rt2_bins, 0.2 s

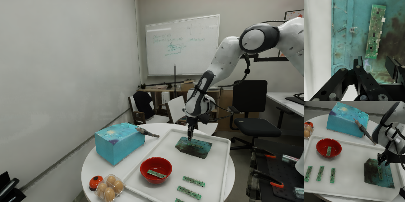R 559 -155 65, 6 -1 -100, -11 99 -2, 44. Camera 302 740 590, 50 -82 -27, -86 -51 -5

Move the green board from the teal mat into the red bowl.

0 124 127 127 128 131 123 126
